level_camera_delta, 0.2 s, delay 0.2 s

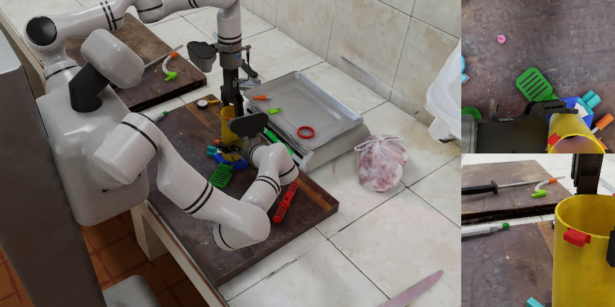R 5 901 1014, -33 50 80, 92 -1 39, 58. L 6 796 1016, 4 100 -9, -46 10 88, 62. Camera 1010, 0 68 73, 100 0 0

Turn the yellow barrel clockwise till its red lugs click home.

R500500500500500500504 L500500500500500500500
